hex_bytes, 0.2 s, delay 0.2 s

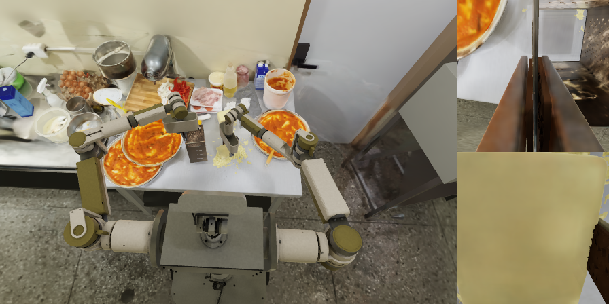R 14 1280 678, 0 100 0, 46 0 -89, 72. L -198 1104 649, 1 100 -1, 99 0 14, 2. Camera 1326, 1 89 46, 100 -1 0

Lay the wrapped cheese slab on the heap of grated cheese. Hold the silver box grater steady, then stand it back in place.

8018007AB80080080000080C8028C28027F5800FFF
